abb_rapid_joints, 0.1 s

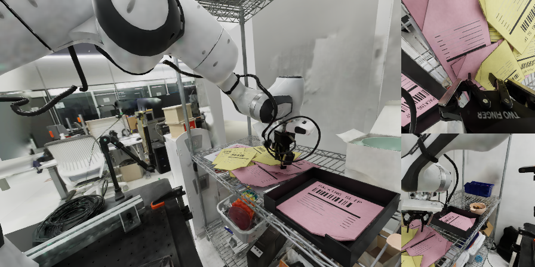R joints 7 67 0 -64 17 137 23, 783 137 33, 12 22 -97, 46 85 25, 56. Camera 308 -266 342, 32 92 -23, 92 -36 -16
MoveAbsJ [7.2,66.9,0.2,-63.8,17.4,137.4,23.1], vmax, fine, tool0;
g_MoveTo 55.7;

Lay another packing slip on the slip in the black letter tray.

MoveAbsJ [6.8,67.2,0.7,-63.5,17.3,138.0,23.0], vmax, fine, tool0;
